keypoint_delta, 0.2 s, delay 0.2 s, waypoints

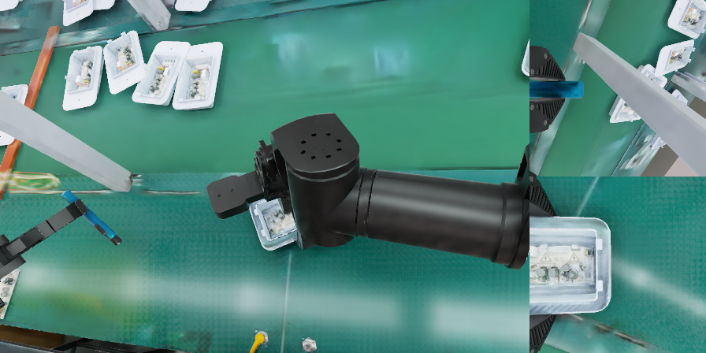R -179 709 211, -23 97 -8, -33 0 94, 101. L -544 560 214, 36 61 70, 86 -51 1, 20. Camera 712, -29 88 37, 95 32 0

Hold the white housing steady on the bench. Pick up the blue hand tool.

R500501500502500494498500507 L514501498497501497532479503
